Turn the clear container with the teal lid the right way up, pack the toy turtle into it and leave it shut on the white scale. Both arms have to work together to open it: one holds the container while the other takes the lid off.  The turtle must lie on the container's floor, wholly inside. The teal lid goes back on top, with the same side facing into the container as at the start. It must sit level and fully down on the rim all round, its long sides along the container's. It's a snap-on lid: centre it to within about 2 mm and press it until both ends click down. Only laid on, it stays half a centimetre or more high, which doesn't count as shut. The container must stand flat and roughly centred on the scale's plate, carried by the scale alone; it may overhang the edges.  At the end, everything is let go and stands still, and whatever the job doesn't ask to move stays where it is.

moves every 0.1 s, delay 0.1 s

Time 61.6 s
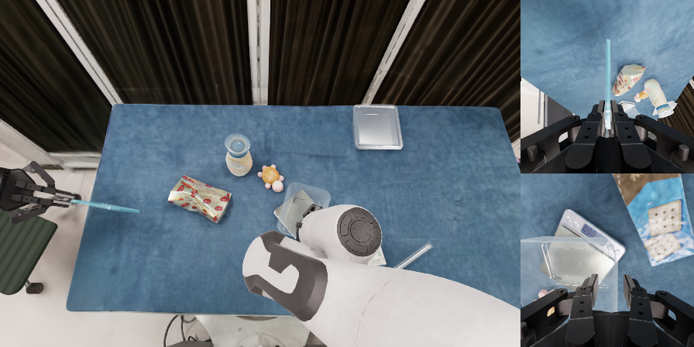C567 R518697295485597519468514406030e545548219 L395666306573569501520477595007e407552227

R506466495
R509448488
R502449506497508500500 L509496496503501498493
R495456526495515500500 L517492493505502496493
R486473546491523498538 L536487484513504492493
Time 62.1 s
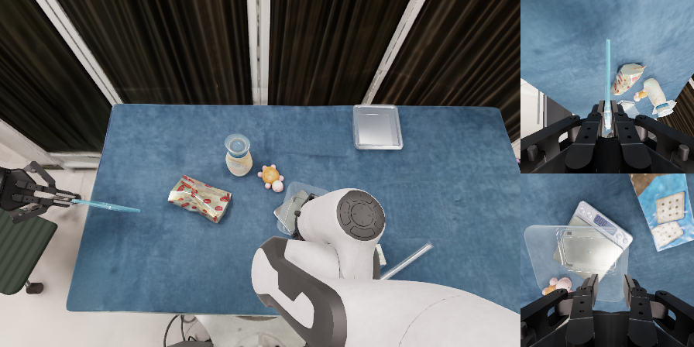C567 R516685300485597519466513407030e548547215 L396666307574567503520474595007e409551226

R478490560487529497538 L551481476520506489493
R475502569485533496535 L566480467530508485493
R472511575484536496526 L573482461538508484493
R472521576485536495518 L574486459543506484493
R473527577486535494509 L572489459546504484493
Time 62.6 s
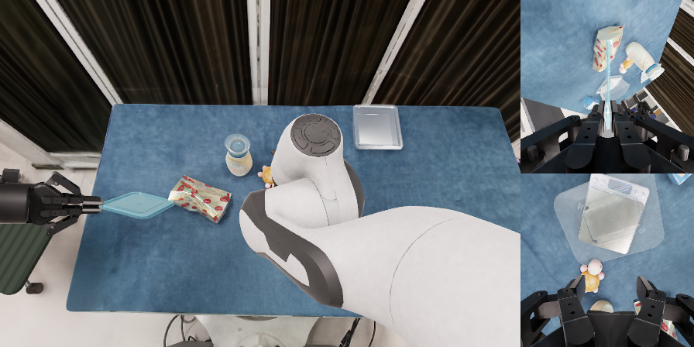C567 R506681323493599509434502425068e546552229 L418662300587547518518436575007e416549222

R483540559489528494500 L569496460547501486493
R491550542492521494500 L568502463548499487493
R499547523494513495500 L563521467548496489493
R504538511497508495500 L558537471547494489493
R506518507499505496500 L546550479538494490493e407542558
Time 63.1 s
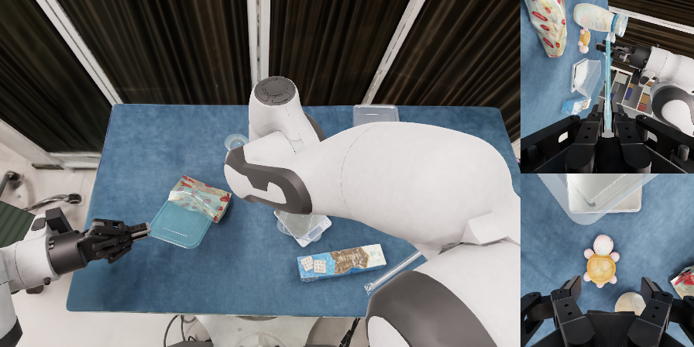C567 R499700337497600498419497441068e544564253 L443667288591517538508403525007e415550223

R506502507501504497500 L536560487530495490493e391561569
R506491506502503497500 L523557495519496492493
R507488506502503497500 L513549502510498493493
R508488504502503497500 L504532509505499494493
R508489502502503497500 L499516512504500496493
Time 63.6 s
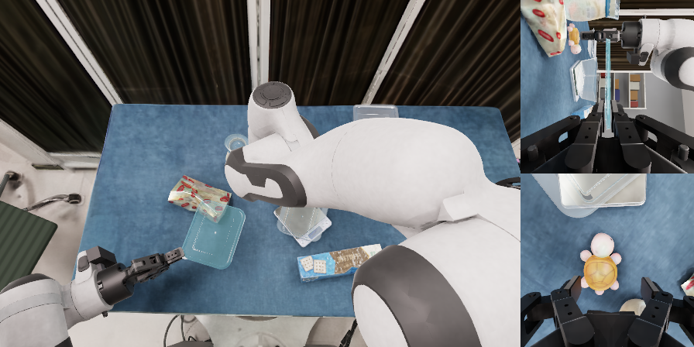C567 R499703338497600498418497443068e543567257 L453685281590502544501400502007e393562237

R508490501501502497500 L498506511503500497493
R506491499501501497500 L498500508503501498493
R505493497 L499498506
R503495496 L499498505
R502498495 L500497504
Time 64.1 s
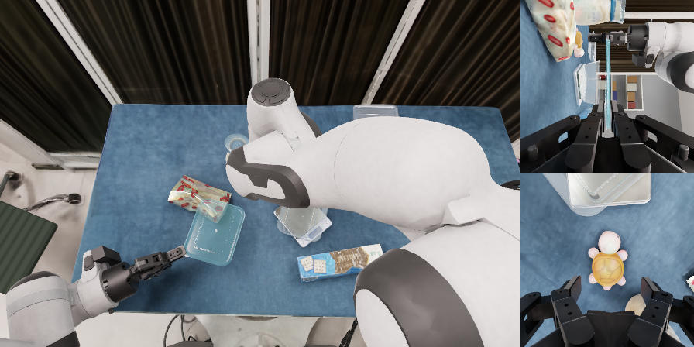C567 R500700340500600500417500444068e543566256 L452687283589500545500400501007e387568241

R502500495 L501497503
R501502496 L501497501
R501502498 L501497500
L501497499
L501497499
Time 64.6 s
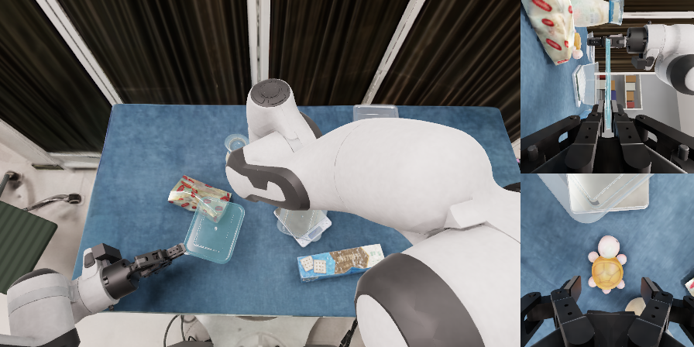C567 R501700338501600499417500444068e543566255 L452687284590499544499400499007e387568242

L500498499
hold
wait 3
R502505501500501501500
R505511502500503501500
R505521502500504501500
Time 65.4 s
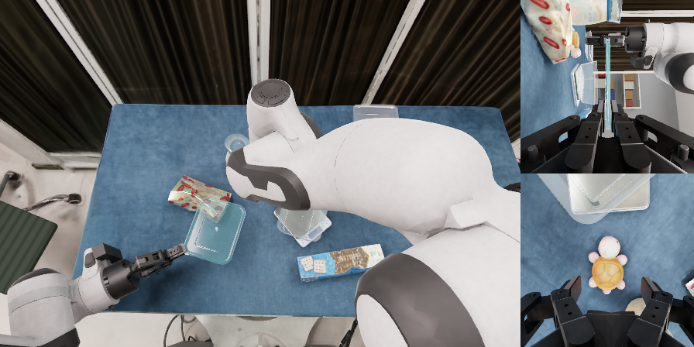C567 R502700338501600499417500444068e543566256 L453686284590498544498400499007e386568242

R504530502500504501500
R500533502500503501500
R497532502
R496524503
R496516504
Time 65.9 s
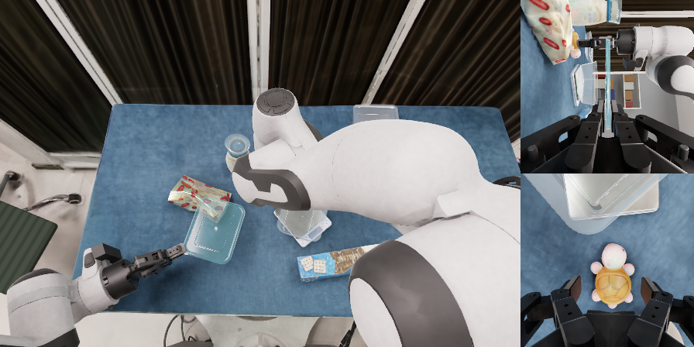C567 R504708337501600499415500447068e542569258 L452686284590498544498400499007e386568241

R496510505501501501460
R496508506501501501460
R497507505500500501460
R497506504500500501460
R498504504500500500460
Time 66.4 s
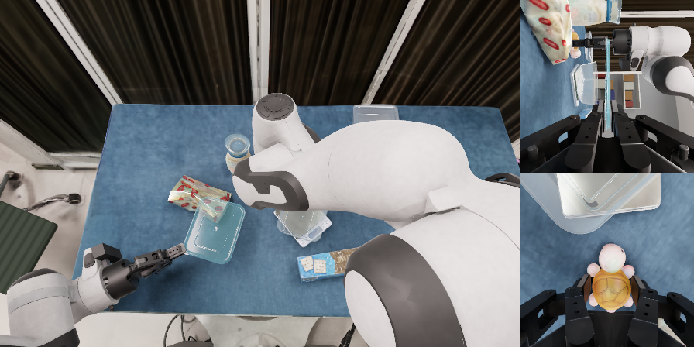C567 R503710338500600499415500447038e542570259 L452686284590498544498400499007e386568241

R498504504500500500463
R498504503500500500466
R499504502500500500466
R499494501500500500466
R500484500
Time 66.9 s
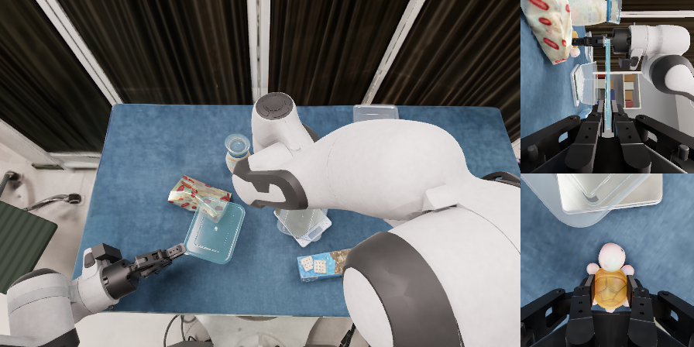C567 R503710339500600500415500447034e542570259 L452686284590498544498400499007e386568241

R500469500500494500490
R501456498499487500490
R502449495499473500490
R504446492498461500490
R507451488498454500490
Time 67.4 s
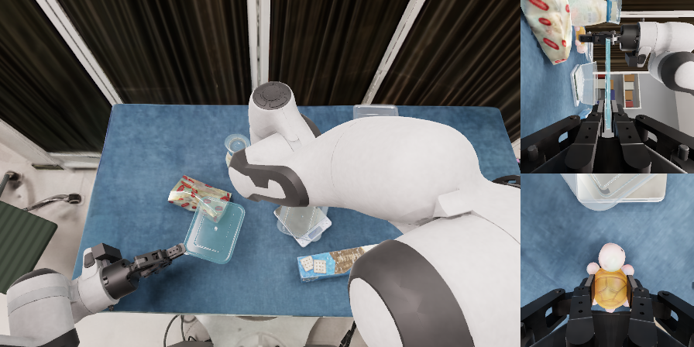C567 R501700341500600501427501432034e543567257 L452686284590498544498400499007e386568241

R509457485498451499490
R511464481498450499490
R513469478498449499490
R516473474498448499490
R518475471498447498490
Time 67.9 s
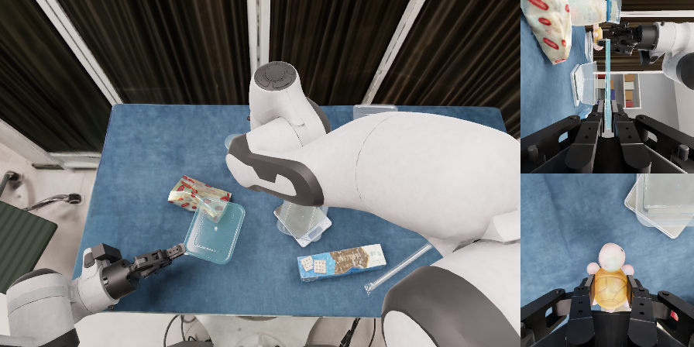C567 R502689340499600501480501402034e547562251 L452686284590498544498400499007e386568241

R519478469499447498490
R520481467499448498490
R520484466499448498490
R521486466499448498490
R520488466499448498490
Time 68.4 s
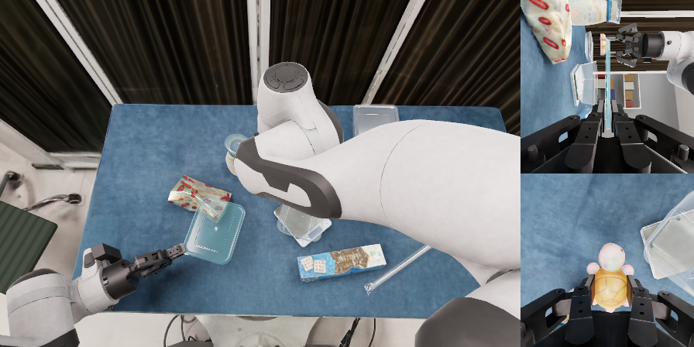C567 R506685334500600501543501410034e551558245 L452686284590498544498400499007e386568241

R520489466499448499490
R519490466499448499490
R519491467500448500490
R519491467500449500490
R520492466500449500490
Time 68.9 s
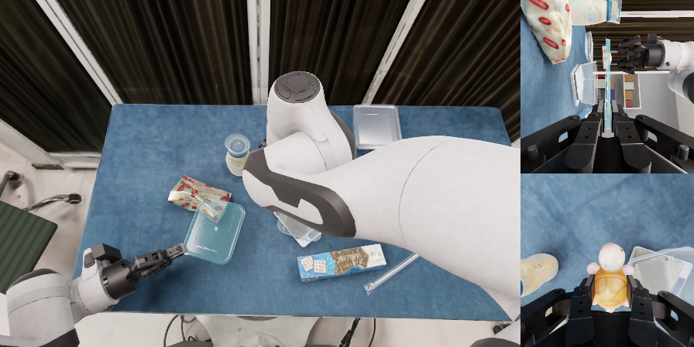C567 R511684327500600500589500454034e552554239 L452686284590498544498400499007e386568241

R521492465500449499490
R522493465500449499490
R523494463501449499490
R524495462501449499490
R525498462501452499490
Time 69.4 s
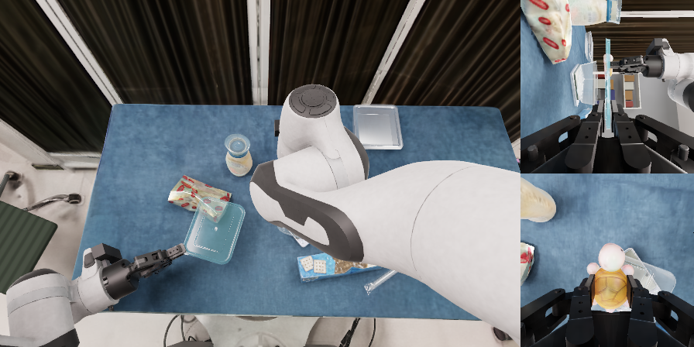C567 R516683320499600500599501516034e551551232 L452686284590498544498400499007e386568241

R525500462501456499490
R521508468501468499490
R517514475501479499490
R513512481500489499490
R510508486500493499490
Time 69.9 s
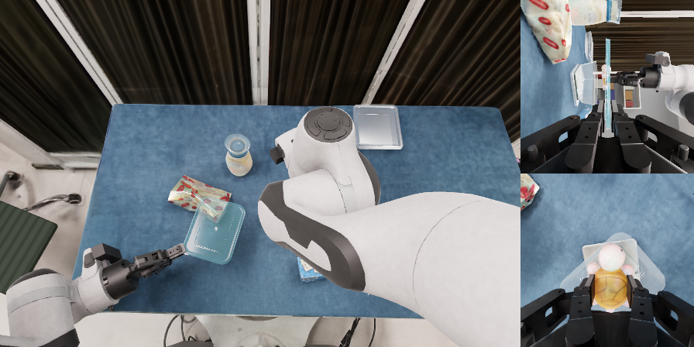C567 R520686312499600500586501551034e550549226 L452686284590498544498400499007e386568241

R509504490500495499490
R508502491500496499490
R508502491500497499490
R508502491500497499490
R508501492
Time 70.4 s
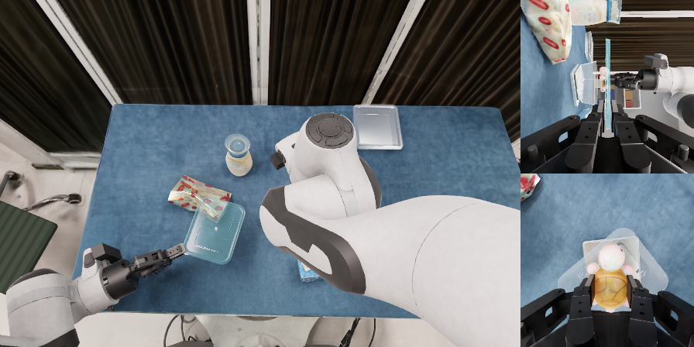C567 R521687311499600500584501554034e550549226 L452686284590498544498400499007e386568241

R506499494
R503497496
R501497498
R499497499
R499498499
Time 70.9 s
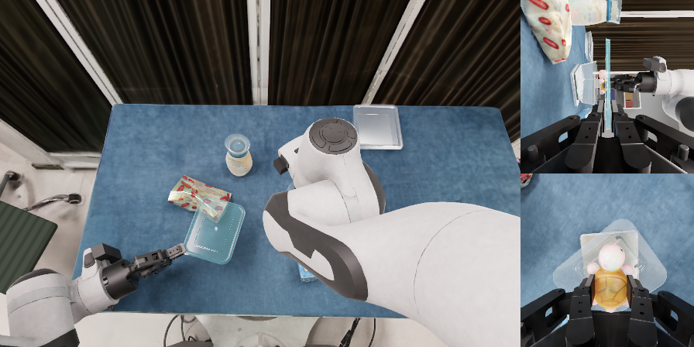C567 R523687310500600501583499555034e550549225 L452686284590498544498400499007e386568241

hold
hold
hold
hold
hold
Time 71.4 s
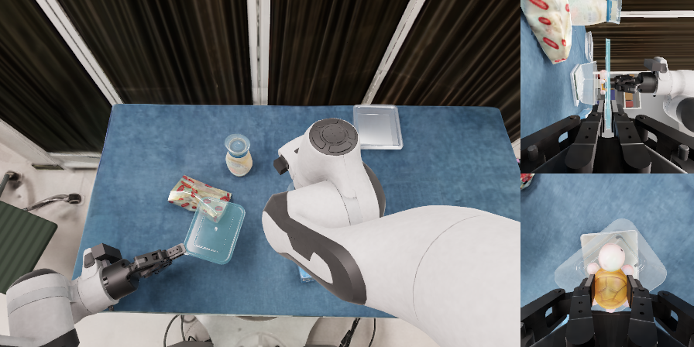C567 R523686310500600501584500555034e549549224 L452686284590498544498400499007e386568241

hold
R500508498499499500490
R501516496499498500490
R502526495499497500490
R502535496500496500490
R501542499
R499545501
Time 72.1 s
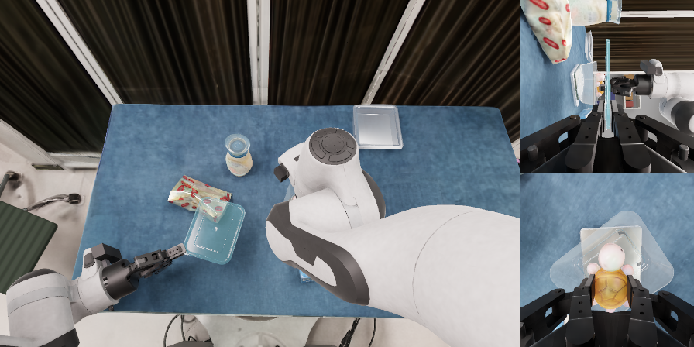C567 R524693307501600501581499559034e551550228 L452686284590498544498400499007e386568241

R497541502
R495536503
R494525504
R494515506
R495509507500502500515
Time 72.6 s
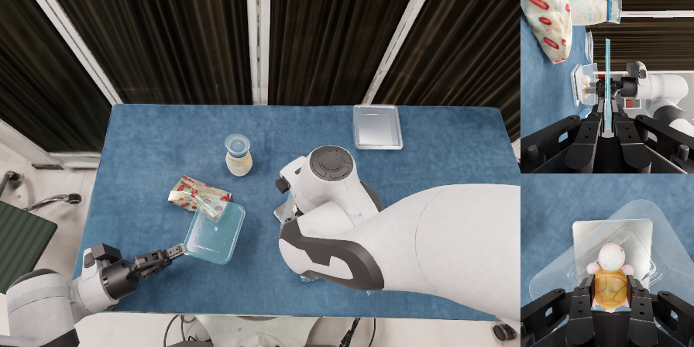C567 R525704306500600500581500559034e555554238 L452686284590498544498400499007e386568241

R496506508500502500515
R496505507500502500515
R496505505500502500510
R497497504
R498490503
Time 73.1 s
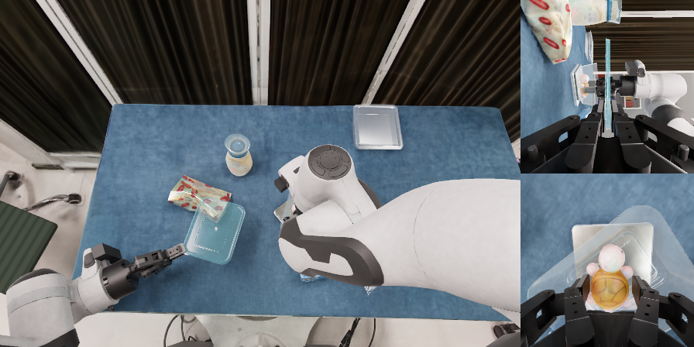C567 R524704307500600500581500558049e555554238 L452686284590498544498400499007e386568241

R498474503
R499459501
R504442497499500498460 L508501501
R509429493500499497460 L516501502
R516434482500498497460 L532502504
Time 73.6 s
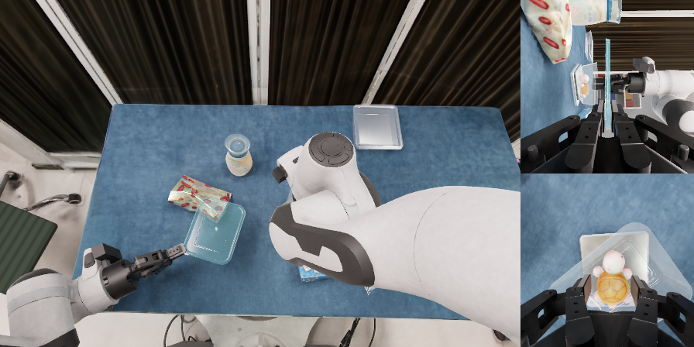C567 R522692309497600500583502556037e552551229 L453686284590498543498400499007e387568242

R522444473501498497463 L546504505500498500493
R524462468500498497473 L558505506
R523476466500498497482 L565507505
R516488473500499498491 L566508506501497500493
R510494480 L566509508501497500493e513522537
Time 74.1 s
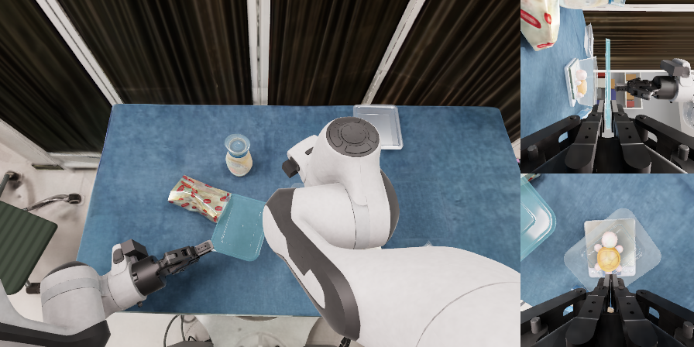C567 R528677304500600501582499557002e544547209 L473686286590499544499400500007e392569249

R505498486 L564509513501496500493e513525538
R503499489 L563510517501497500493
R502499491 L558510522502497500493
R502499491 L553510528502497499493
R502499492 L542510527502496499493
